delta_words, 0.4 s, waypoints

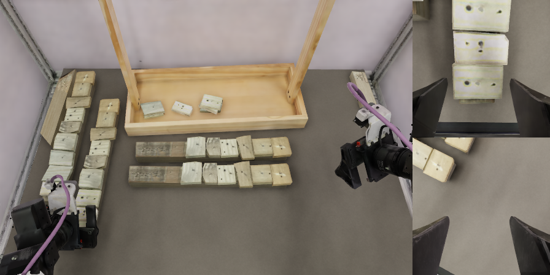R 342 677 328, -35 72 60, 87 0 50, 80. L -333 816 207, 1 80 60, 100 0 -1, 86. Camera 875, -1 86 51, 100 1 0

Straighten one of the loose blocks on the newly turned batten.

R right 0 open 1 L left 2 up 2 away 4 tipaway 1 open 1
